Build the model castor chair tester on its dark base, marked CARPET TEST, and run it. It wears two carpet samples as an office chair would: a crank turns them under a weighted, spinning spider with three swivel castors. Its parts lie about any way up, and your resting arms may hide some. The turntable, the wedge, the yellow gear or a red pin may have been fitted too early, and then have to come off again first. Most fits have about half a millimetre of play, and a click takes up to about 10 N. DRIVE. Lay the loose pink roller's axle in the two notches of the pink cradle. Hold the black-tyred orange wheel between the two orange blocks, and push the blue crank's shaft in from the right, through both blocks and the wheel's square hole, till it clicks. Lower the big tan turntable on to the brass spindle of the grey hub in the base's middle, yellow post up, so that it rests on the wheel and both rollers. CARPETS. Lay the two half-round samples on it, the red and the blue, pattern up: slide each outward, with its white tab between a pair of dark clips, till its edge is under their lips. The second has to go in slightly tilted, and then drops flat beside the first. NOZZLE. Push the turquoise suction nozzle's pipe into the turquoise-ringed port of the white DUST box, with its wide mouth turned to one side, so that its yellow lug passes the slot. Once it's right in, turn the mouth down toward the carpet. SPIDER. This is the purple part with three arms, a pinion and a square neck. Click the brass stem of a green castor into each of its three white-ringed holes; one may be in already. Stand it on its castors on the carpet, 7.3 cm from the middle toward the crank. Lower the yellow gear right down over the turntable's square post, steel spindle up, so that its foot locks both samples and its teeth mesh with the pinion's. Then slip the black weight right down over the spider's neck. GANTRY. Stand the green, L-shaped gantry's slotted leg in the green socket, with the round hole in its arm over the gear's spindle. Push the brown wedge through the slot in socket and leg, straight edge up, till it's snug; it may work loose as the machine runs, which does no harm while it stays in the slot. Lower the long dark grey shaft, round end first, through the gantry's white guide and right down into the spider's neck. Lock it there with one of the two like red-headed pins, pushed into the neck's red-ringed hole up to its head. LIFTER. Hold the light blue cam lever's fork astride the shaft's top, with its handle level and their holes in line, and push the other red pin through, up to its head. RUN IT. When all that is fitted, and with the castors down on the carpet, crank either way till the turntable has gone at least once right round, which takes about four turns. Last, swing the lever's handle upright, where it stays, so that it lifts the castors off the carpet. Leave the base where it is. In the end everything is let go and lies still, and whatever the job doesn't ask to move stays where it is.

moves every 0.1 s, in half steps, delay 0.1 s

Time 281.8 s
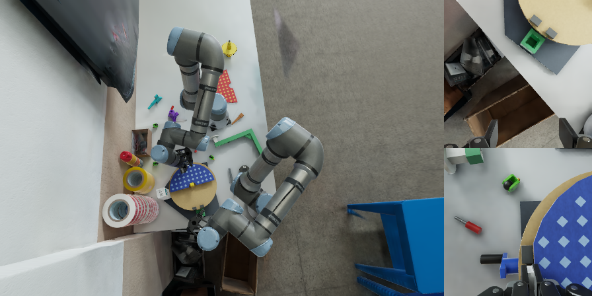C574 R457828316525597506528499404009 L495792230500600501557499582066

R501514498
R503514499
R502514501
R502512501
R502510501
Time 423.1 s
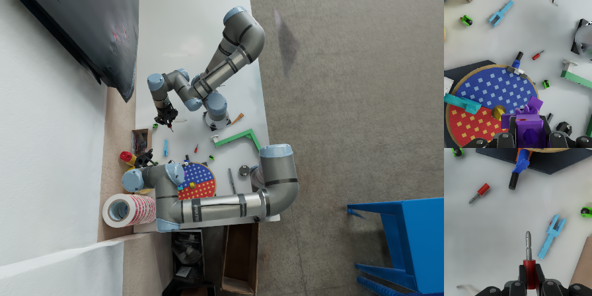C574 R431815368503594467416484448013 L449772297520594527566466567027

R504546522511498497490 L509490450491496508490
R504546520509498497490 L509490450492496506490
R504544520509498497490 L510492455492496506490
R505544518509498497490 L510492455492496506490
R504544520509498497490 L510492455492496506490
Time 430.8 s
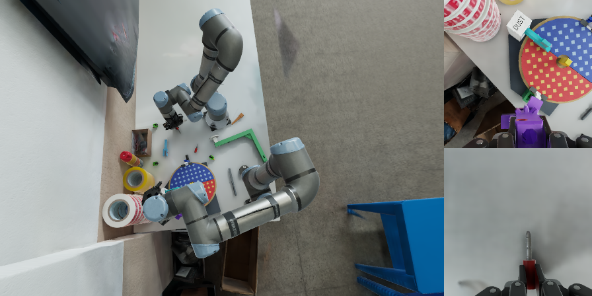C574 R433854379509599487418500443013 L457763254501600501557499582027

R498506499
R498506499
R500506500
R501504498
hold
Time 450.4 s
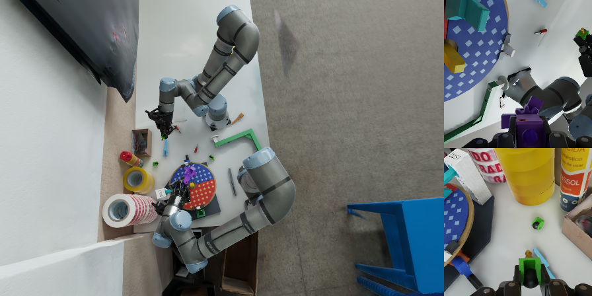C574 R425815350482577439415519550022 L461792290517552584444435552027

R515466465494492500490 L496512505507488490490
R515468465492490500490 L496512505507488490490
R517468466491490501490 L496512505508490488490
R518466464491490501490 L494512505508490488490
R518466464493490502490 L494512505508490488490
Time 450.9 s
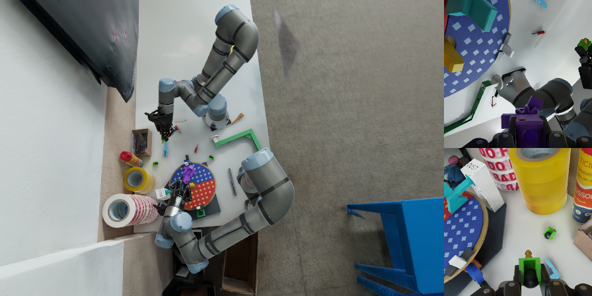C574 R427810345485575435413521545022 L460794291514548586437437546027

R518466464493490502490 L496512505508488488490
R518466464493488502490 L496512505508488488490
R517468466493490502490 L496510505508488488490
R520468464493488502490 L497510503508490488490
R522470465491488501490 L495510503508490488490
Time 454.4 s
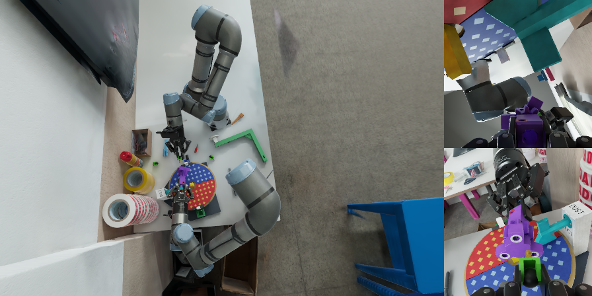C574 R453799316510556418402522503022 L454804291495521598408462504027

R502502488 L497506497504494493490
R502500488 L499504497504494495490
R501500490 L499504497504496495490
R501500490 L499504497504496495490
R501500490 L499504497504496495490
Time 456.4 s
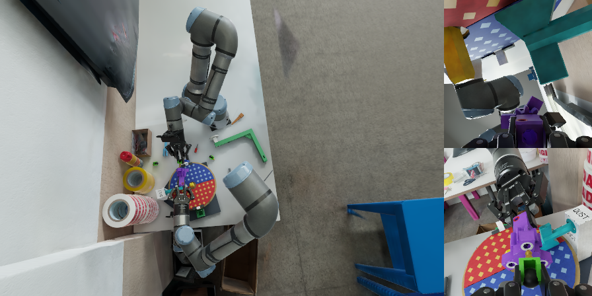C574 R453799311510556418402522503022 L453806290490517598405468496027

R501500496
R500500494
R501500490
R500500492
R501500490
R500500492
R500500492
R499500491
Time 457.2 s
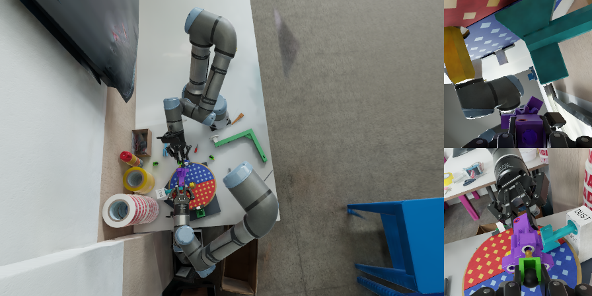C574 R453799310510556418402522503022 L453806290491517598405468497027

R499500491
R499500491
R500500492
R500500492
R500500492
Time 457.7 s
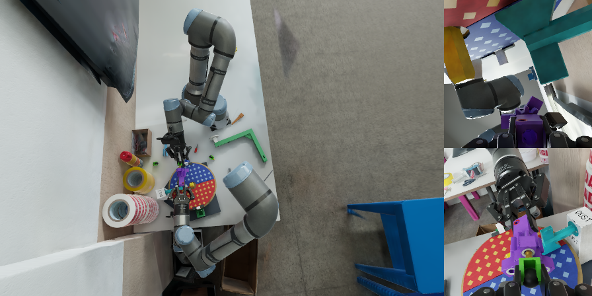C574 R453800309510556418402522503022 L454806290491517598405468497027

R500498494
R500498494
R500498494
R500500494
R500500494
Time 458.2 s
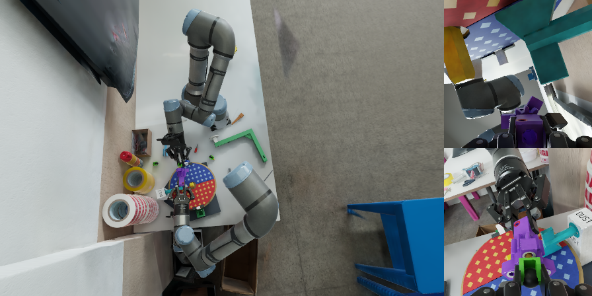C574 R453800308510556418402522503022 L454806290491517598405468497027

R498500493
R500500494
R498500493
R500500494
R499500496
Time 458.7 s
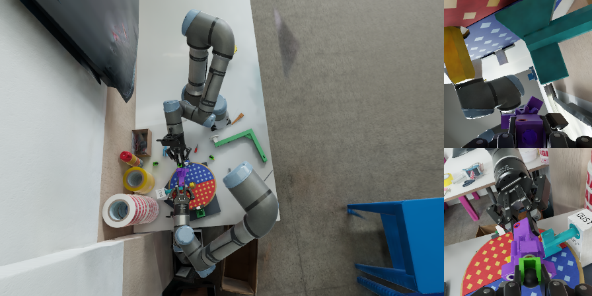C574 R453800307510556418402522503022 L454806290491517598405468497027

hold
hold
hold
R499500497
hold
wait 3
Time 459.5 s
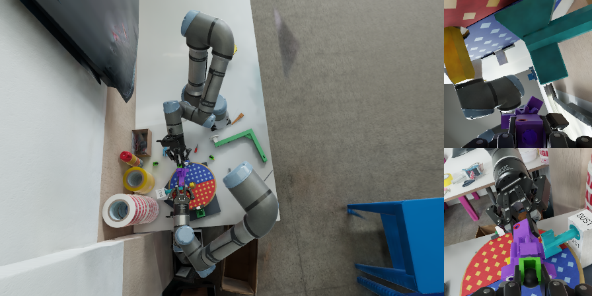C574 R453800306510556418402522503022 L453806290490518598405468497027

hold
hold
R501498498
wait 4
R500498500498500499514
R500500500498500499509
R500500500498500499509
R502500501498500499509
R502500501500500500509
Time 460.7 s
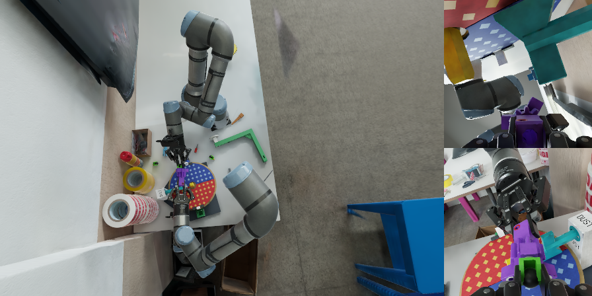C574 R453799306510555417402522503028 L453806290490518598405468496027

hold
hold
hold
hold
hold
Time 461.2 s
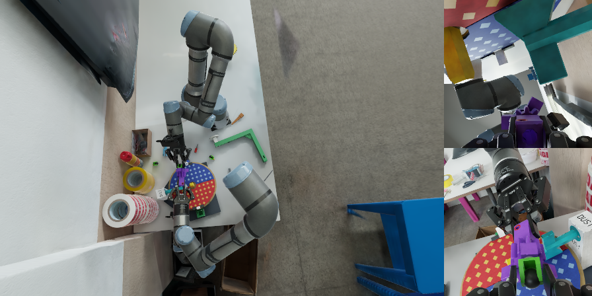C574 R453800306510555417403522503031 L453806290490518598405468497027

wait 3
R497494510
R496488520
R493472542
R491458562
R491462554
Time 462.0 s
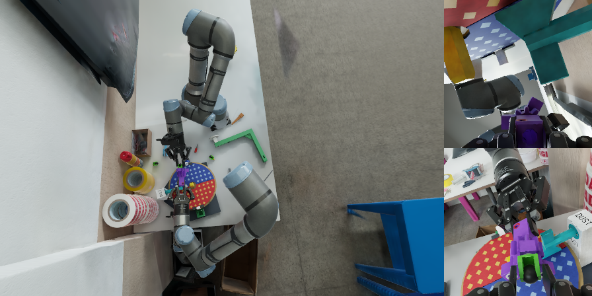C574 R453798308510556418403522503031 L454806290491517598405468497027

R494470540
R497480524
R498488512
R499492504
R499496502
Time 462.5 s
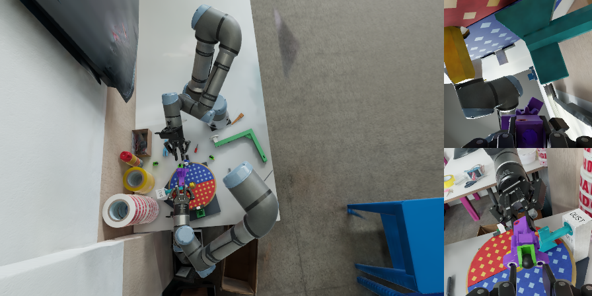C574 R452794314510556418403522503031 L454806290491517598405468497027

hold
hold
hold
hold
hold
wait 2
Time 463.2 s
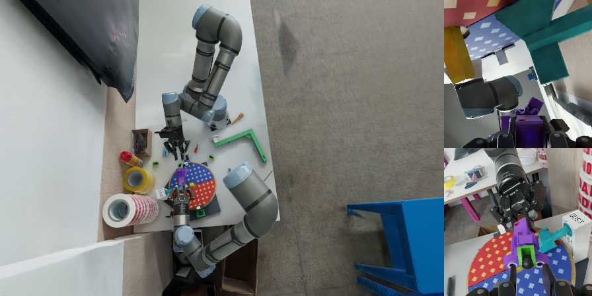C574 R452794314510555417402522503031 L454806290491517598405468497027

hold
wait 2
R515492507509488505509
R527482515515478511509
R538478518520470517509
R543476522523466520509
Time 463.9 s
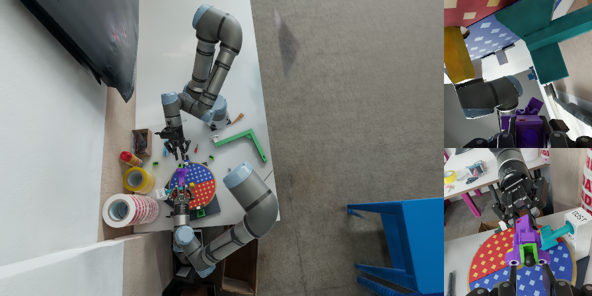C574 R453794315512558420402520500033 L453806290491517598405468497027

R543480522521468519505
R543486524523466520500
R543492524523466522500
R539494523521468519500
R539502523521468519500
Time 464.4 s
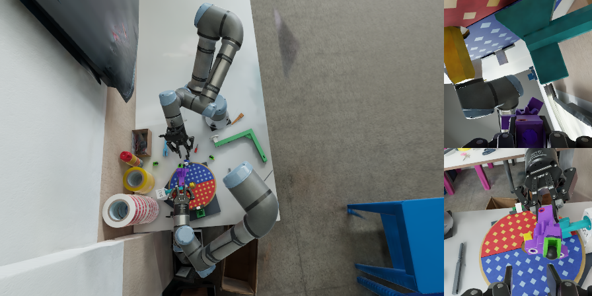C574 R460792318519569430402511485040 L453806290491517598405468497027

R539506523521468519500
R539512523521468519500
R537516522521470519500
R536522520519470519500
R536524520519472519500
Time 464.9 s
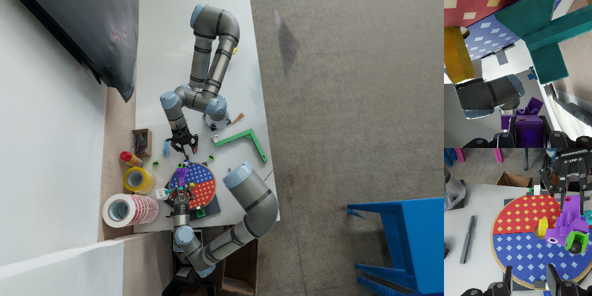C574 R466794321522579442405505470040 L453806290490517598405468497027

R530522518516476516500
R529524515514476515500
R527528515515478513500
R527530515515478513500
R527532515515478513500
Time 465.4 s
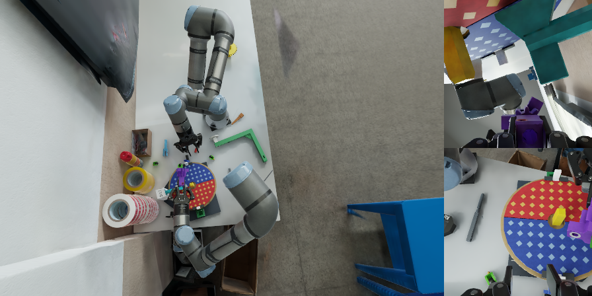C574 R470797324522585452409500459040 L453806290490517598405468497027

R521526513511482512500
R521528513512482510500
R519532512512482510500
R521536513513482511500
R523540514513482511500
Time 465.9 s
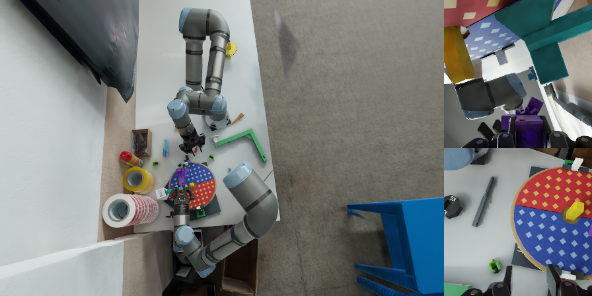C574 R474802325521589460414498450040 L453806290490517598405468497027

R523540514513482512500
R517532512510486509500
R515532511510486509500
R515534511510486509500
R518538510510484509500
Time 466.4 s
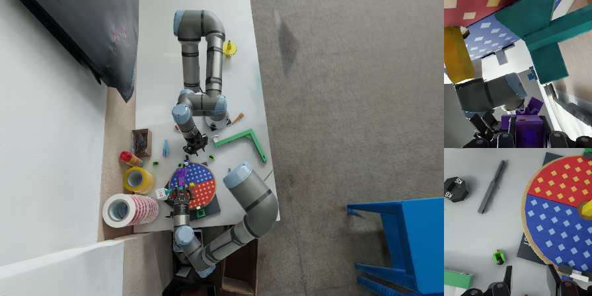C574 R477808327519593468419497442040 L453806290490517598405468497027

R520540510510484509500
R520542510510484509500
R519544512512484510500
R517544512512484508500
R517546512512484508500
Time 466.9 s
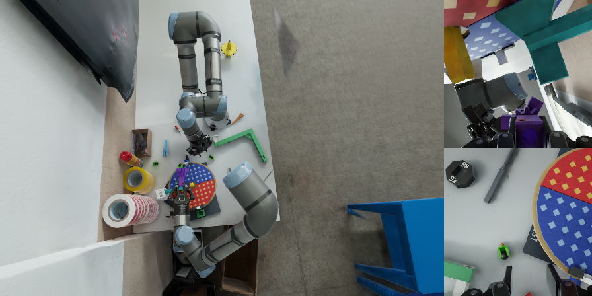C574 R480814329517595475424496435040 L453806290490517598405468497027

R517546512510486507500
R517546512510486509500
R517546512510486509500
R516544509510486509500
R516542509510486507500
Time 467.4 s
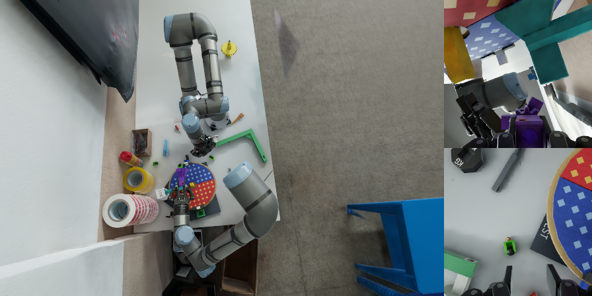C574 R482821331514597481429497429040 L453806290490517598405468497027

R511532506506490506500
R511530506507492504500
R509528505505492504500
R509528505505492504500
R509528505505492504500
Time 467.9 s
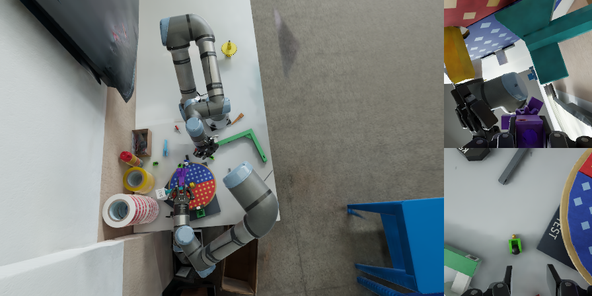C574 R484826332512598486433498426040 L453806290490517598405468497027

R509526505505492506500
R509524505505492506500
R507522504505494504500
R507520504503494503500
R505518504503496503500
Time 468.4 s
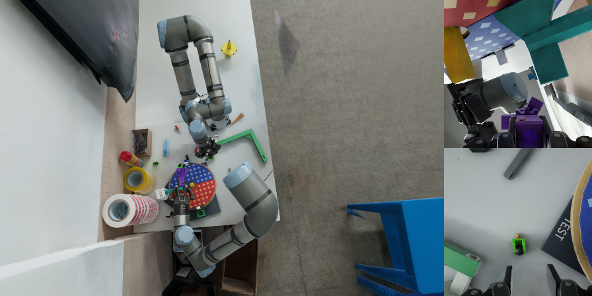C574 R485830332510599489436498423040 L453806290490517598405468497027

R505518504
R505516504503496503500
R503514503
R503512503
R504510501
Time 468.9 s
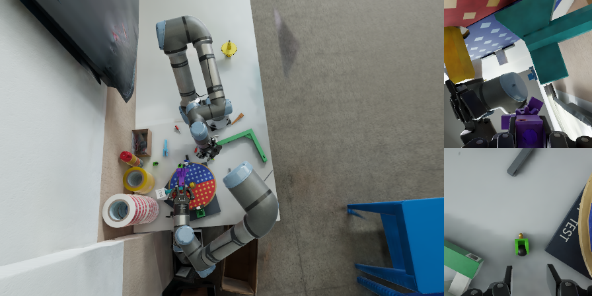C574 R486833333509599491438498422040 L453806290490517598405468497027

R504510501502498501500
R504508501
R504508501502496501500
R504508501
R502508501
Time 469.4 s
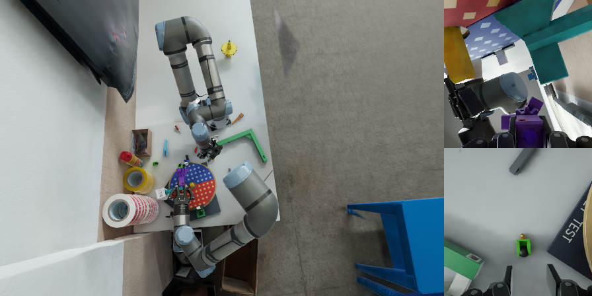C574 R487834333509599492439499421040 L453806290490517598405468497027

R502508501501498503500
R502508501
R501508503501498503500
R503508503
R503508503502498501500
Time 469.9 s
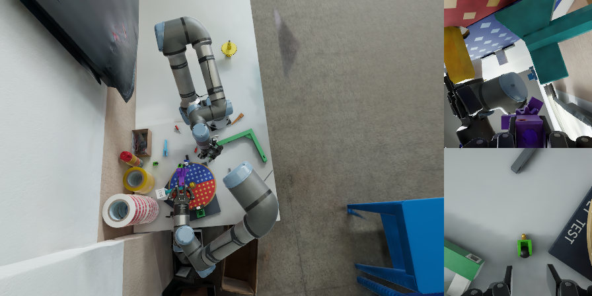C574 R487835333508599492440499420040 L453806290490517598405468497027

R502506501
R502504501
hold
hold
hold
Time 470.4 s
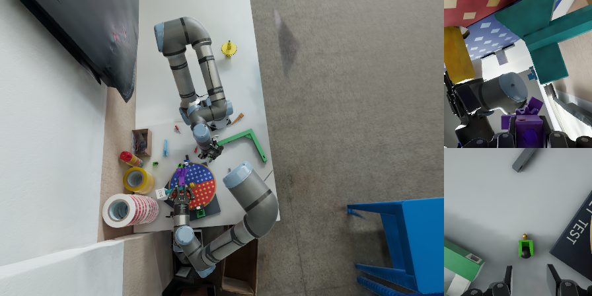C574 R487836333508599493440499420040 L453806290490517598405468497027

hold
R502512501
R503524499
R503534499
R503542497
R503538497
R503538497500498500500
R503536499
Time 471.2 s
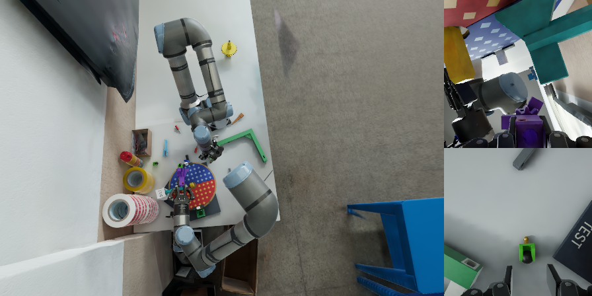C574 R488841333508599493440499420040 L453806290490517598405468497027

R503536499
R501534498
R501532498
R501528498
R501520498
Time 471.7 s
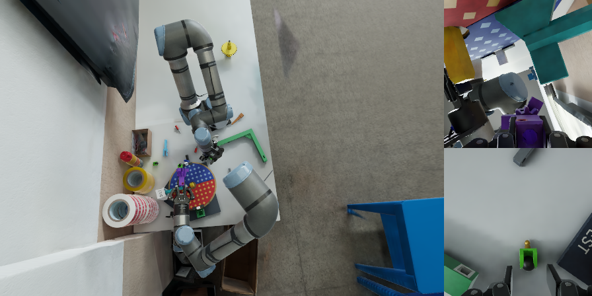C574 R488846333508599493441499419040 L453806290490517598405468497027

R501518498
R503518499
R503518499
R503518499
R501516498
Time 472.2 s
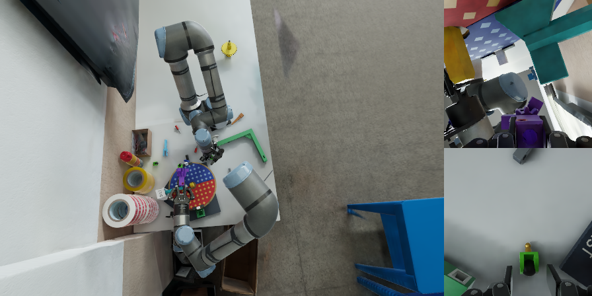C574 R488850333508599493441499419040 L453806290490517598405468497027

R501514498
R500512500
R500512500
R500510500
R501510498
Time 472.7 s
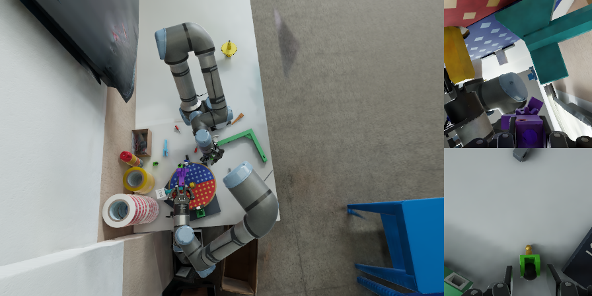C574 R489852333508599493441499419040 L453806290491517598405468497027

R501508498
R501508498
R500508500
R500508500
R500508500
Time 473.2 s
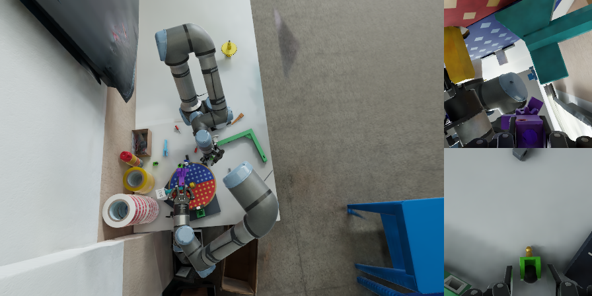C574 R489853332508599493441499419040 L453806290491517598405468497027

R501508498
R501508498
R501508498
R501508498
R500506500
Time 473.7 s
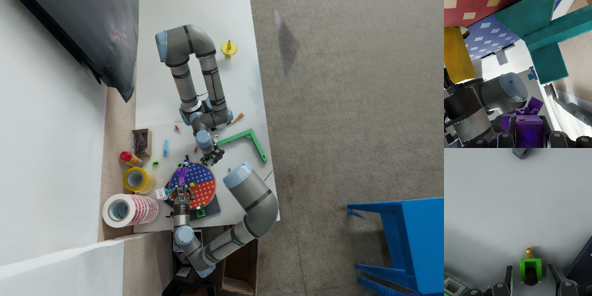C574 R489854332508599493441499419040 L453806290491517598405468497027

R500504500
hold
R500502500500500500460
R500500500500500500460
R500500500500500500460
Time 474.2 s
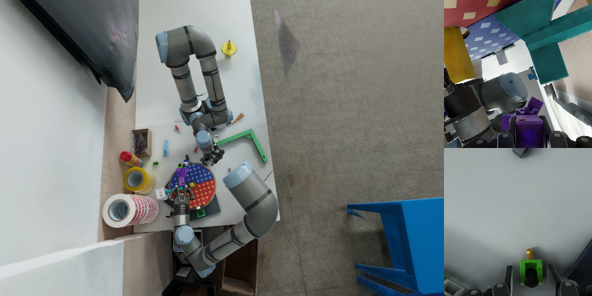C574 R489855332508599494441499419040 L453806290491517598405468497027

hold
R500500500500500500468
R500500500499500502478
R500500500499500502478
R500500500500500500478
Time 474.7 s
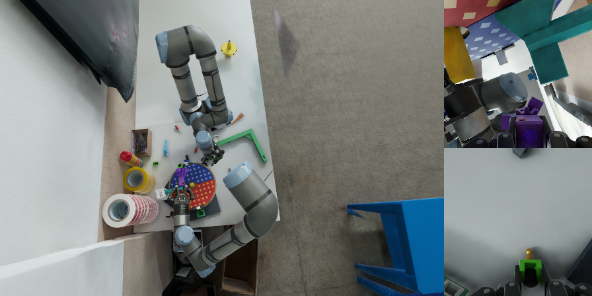C574 R489855332508599493441499419022 L453806290491517598405468497027

hold
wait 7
R498488499
R498476499
R498464499
R501454498
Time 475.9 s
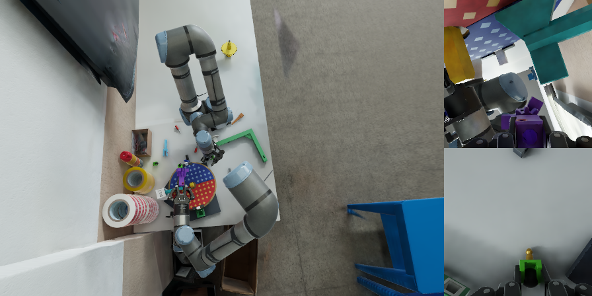C574 R489854333508600494441500419022 L453806290491517598405468497027

R501454498
R497452497496504501490
R493452496496506501490
R489452494494508500490
R485452493492508500490
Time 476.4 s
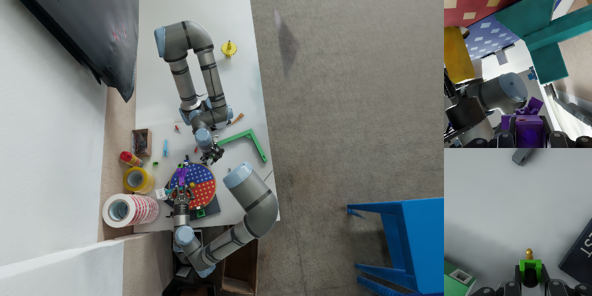C574 R488848332508599493440499420022 L453806290491517598405468497027

R483450495492508500490
R485454495492508500490
R481454494489510501490
R479456493489512501490
R476456490487514500490
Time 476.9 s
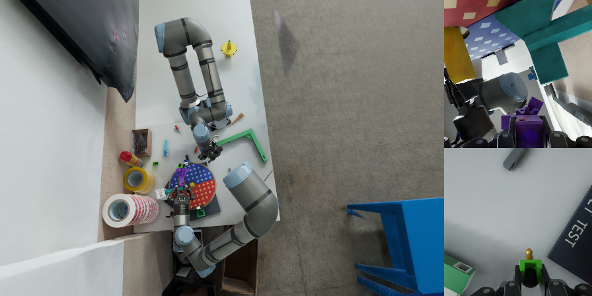C574 R486841332507599489437496422022 L453806290491517598405468497027

R474456490487516500490
R472456489485516500490
R471456491485516500490
R475462492487514500490
R475462492487514500490
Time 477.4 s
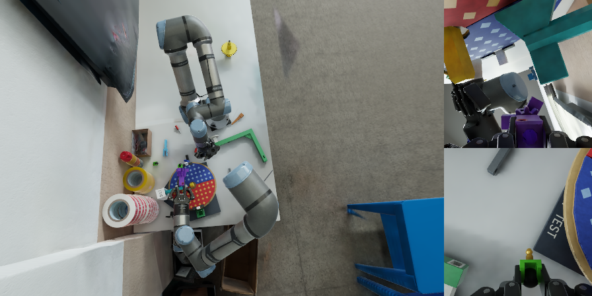C574 R483835331506598482432491427022 L453806290491517598405468497027

R473462492487514500490
R471460491485516500490
R469458490485516500490
R468458490484518499490
R469462490485516500490
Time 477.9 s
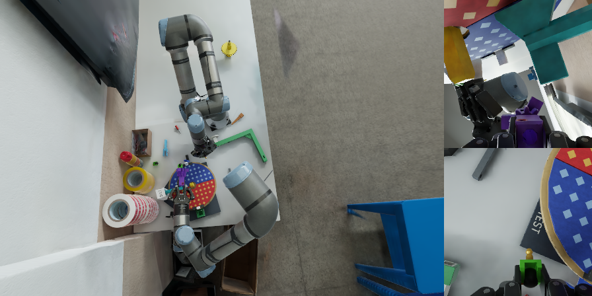C574 R479830330505597475427487433022 L453806290491517598405468497027

R469462490485518500490
R468462490485518500490
R468462490483518501490
R466460489483520501490
R464460489481520500490
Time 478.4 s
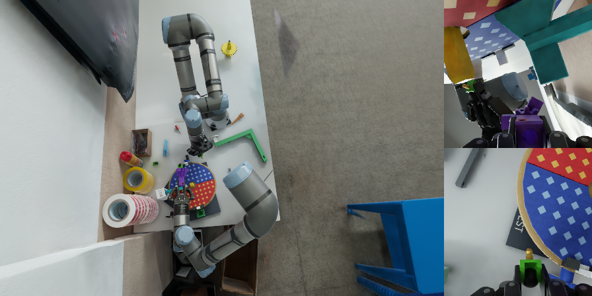C574 R474824328502594467421482442022 L453806290491517598405468497027

R471468491485516500490
R469468490485516500490
R469468490484516499490
R466468489484518499490
R464466489481520500490
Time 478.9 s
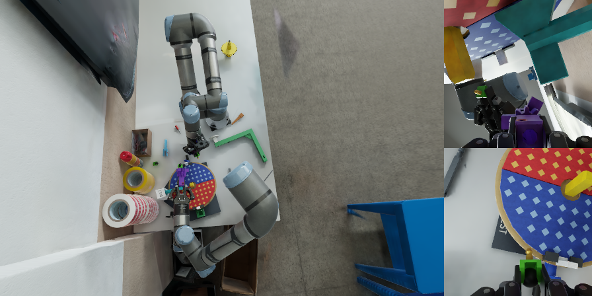C574 R469820327499592460416478451022 L453806290491517598405468497027

R465468491483520501490
R463470491481520500490
R461472490481522500490
R459472489481522500490
R457472491479524500490
